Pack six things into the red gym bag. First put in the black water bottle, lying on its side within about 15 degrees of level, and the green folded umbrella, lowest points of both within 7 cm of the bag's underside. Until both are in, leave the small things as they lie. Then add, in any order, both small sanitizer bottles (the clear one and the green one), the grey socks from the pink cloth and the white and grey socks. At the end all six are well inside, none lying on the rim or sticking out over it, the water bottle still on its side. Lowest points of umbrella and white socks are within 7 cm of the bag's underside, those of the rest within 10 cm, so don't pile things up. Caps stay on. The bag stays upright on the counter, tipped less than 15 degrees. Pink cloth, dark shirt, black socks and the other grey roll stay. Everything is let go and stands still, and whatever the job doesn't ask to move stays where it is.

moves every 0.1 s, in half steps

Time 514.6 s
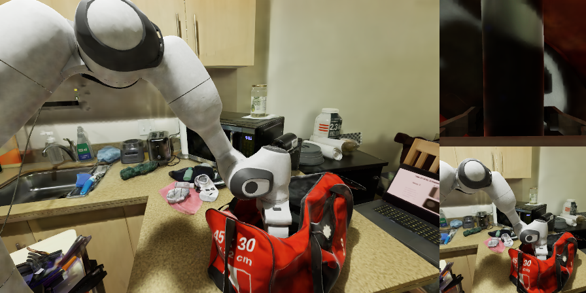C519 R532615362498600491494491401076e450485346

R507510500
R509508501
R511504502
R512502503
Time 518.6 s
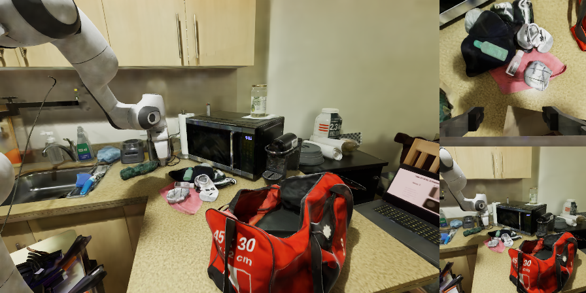C519 R430584451500600501538501408076e402465358

R372526624508468498500
R372524624508470498500
R372522627507468497500
R373524625507468497500
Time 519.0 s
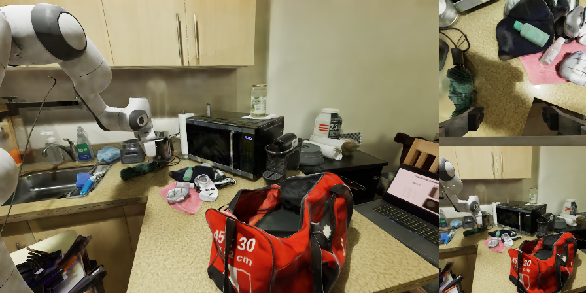C519 R408587469498600507552506415076e396473367

R373524625506470499500
R383532622504472498500
R391540620504476498500
R405552613503480495500
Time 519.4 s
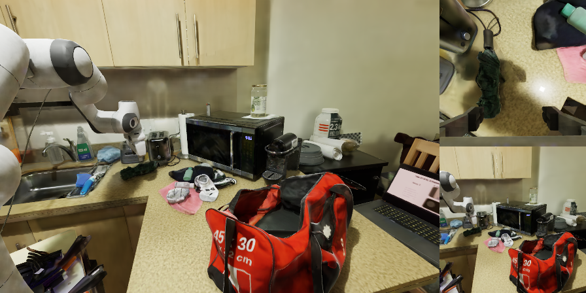C519 R385593487496599509564510424076e390489376

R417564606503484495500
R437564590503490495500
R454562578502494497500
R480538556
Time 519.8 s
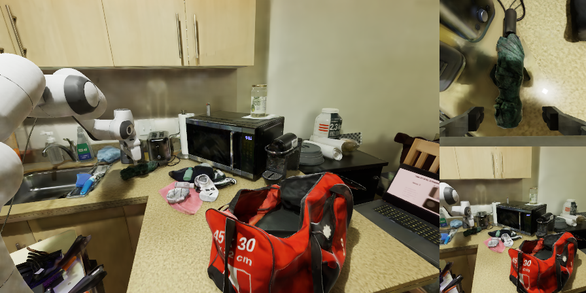C519 R373604497495599510568510427076e385506383

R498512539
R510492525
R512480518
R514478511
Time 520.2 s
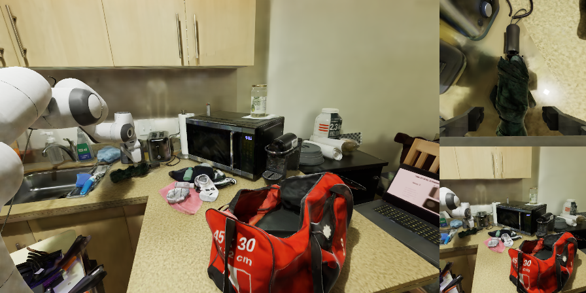C519 R372606501495599511568511428076e385514384

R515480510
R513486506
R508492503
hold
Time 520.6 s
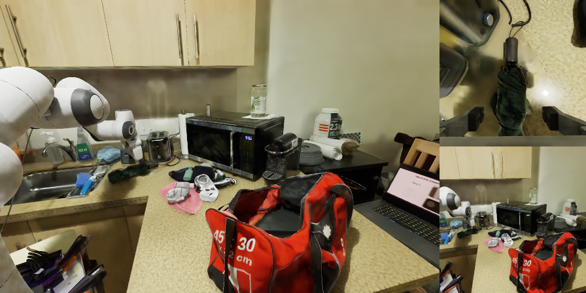C519 R374604502497599511568510428076e386514384

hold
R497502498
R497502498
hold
